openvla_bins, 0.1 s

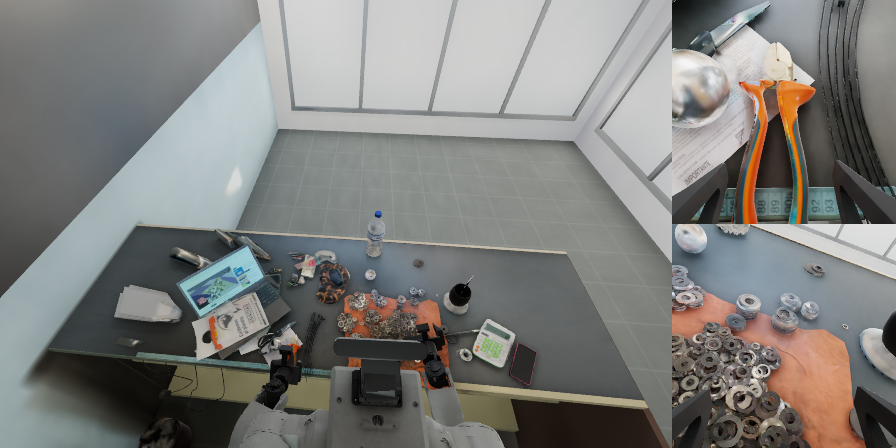R 342 416 1188, 3 -42 91, 96 -25 -15, 90. L -178 536 1158, 9 -3 100, 99 7 -8, 69. Camera 1247, -1 -68 -74

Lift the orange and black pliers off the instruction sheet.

128 128 128 128 128 128 254 129 130 130 128 128 128 197
